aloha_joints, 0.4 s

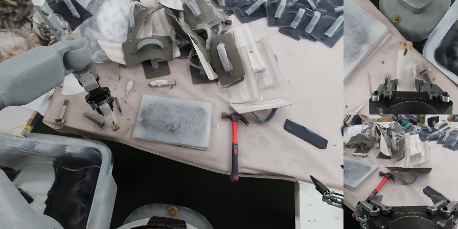R joints -134 50 110 123 56 -30 -50, 299 -427 220, 75 35 -56, 42 -91 -1, 101. L joints 133 40 -84 -78 -19 -32 73, 466 305 51, -21 -15 -97, -61 79 1, 38. Camera 119 -5 870, 41 6 -91, 14 -99 0
[2.325, 0.706, -1.466, -1.361, -0.340, -0.566, 1.277, 0.37, -2.337, 0.872, 1.925, 2.145, 0.982, -0.517, -0.881, 1.00]

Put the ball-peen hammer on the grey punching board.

[2.264, 0.718, -1.434, -1.380, -0.383, -0.557, 1.289, 0.00, -2.337, 0.872, 1.925, 2.145, 0.982, -0.517, -0.881, 1.00]
